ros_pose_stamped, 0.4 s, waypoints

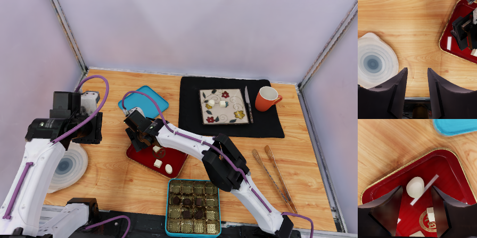R 321 183 21, 44 36 -82, 63 -78 0, 51. L 239 316 193, 58 0 -81, 0 -100 0, 34. Camera -110 20 847, 56 2 -83, 8 -100 3
right_pose: {position: {x: 0.3212, y: 0.1825, z: 0.0214}, orientation: {x: -0.900, y: -0.317, z: -0.281, w: 0.101}}
right_gripper: {position: 0.0509}
left_pose: {position: {x: 0.2388, y: 0.3163, z: 0.1927}, orientation: {x: 0.952, y: 0.000, z: 0.305, w: 0.002}}
left_gripper: {position: 0.0341}

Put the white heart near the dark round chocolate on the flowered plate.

right_pose: {position: {x: 0.3212, y: 0.1825, z: 0.0214}, orientation: {x: -0.901, y: -0.317, z: -0.280, w: 0.097}}
right_gripper: {position: 0.0197}
left_pose: {position: {x: 0.2392, y: 0.3164, z: 0.1931}, orientation: {x: 0.950, y: 0.003, z: 0.311, w: 0.000}}
left_gripper: {position: 0.0334}
